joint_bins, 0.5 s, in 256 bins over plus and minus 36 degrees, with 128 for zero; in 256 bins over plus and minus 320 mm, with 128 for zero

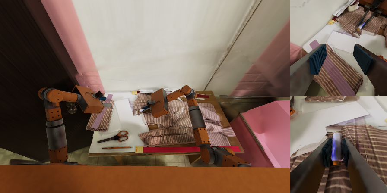R joints 131 -100 -87 -55 38 92 -83, 504 2 26, 1 74 -67, 100 -1 0, 19. L joints -104 -100 97 -127 -20 108 31, 487 221 128, 43 -52 -74, -77 -64 0, 52. Torso joints 131. Base. Camera 60 -1 699, 64 0 -77, 1 -100 0

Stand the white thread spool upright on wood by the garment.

132 127 128 115 128 140 139 0 128 128 128 128 128 128 128 151 128 128 128 128
